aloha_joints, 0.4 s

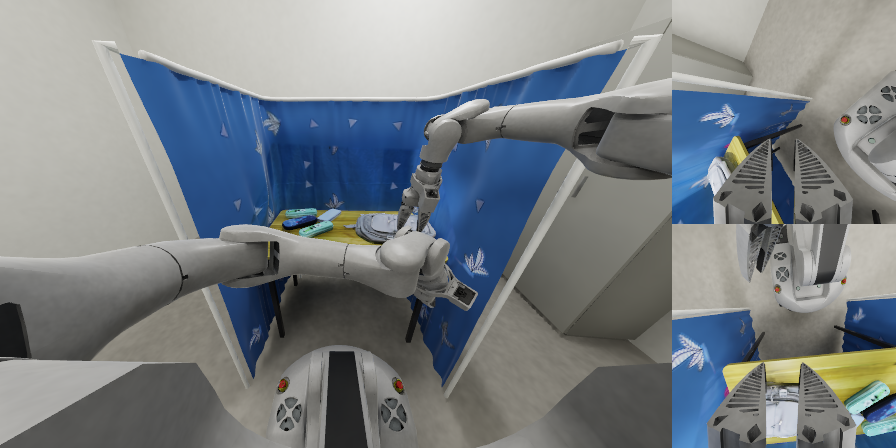R joints 26 -42 -110 -66 -7 59 68, 370 -246 237, 22 1 -98, 12 99 3, 60. L joints 17 4 93 -109 28 56 -59, 177 -288 107, 39 -46 -80, -52 61 -61, 39. Base. Camera -240 23 576, 89 0 -46, 0 -100 0
[0.301, 0.063, 1.622, -1.902, 0.485, 0.969, -1.022, 0.33, 0.448, -0.727, -1.918, -1.144, -0.130, 1.028, 1.185, 0.50, 0.000, 0.000, 0.000]

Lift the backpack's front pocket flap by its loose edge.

[0.301, 0.063, 1.621, -1.903, 0.485, 0.969, -1.022, 0.33, 0.448, -0.727, -1.917, -1.144, -0.131, 1.029, 1.185, 0.50, 0.019, -0.005, 0.016]
